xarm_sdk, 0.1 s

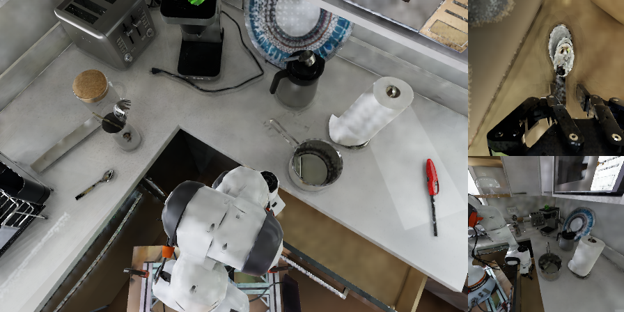R 298 -181 -151, -1 0 -100, 100 -4 -1, 34. Camera 85 -85 1015, 34 0 -94, -1 -100 0
arm.set_servo_cartesian([298.2, -181.5, -151.3, -179.6, -0.2, 87.6])
arm.set_gripper_position(329)

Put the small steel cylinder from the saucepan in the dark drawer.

arm.set_servo_cartesian([298.0, -181.2, -149.2, -179.6, -0.2, 87.6])
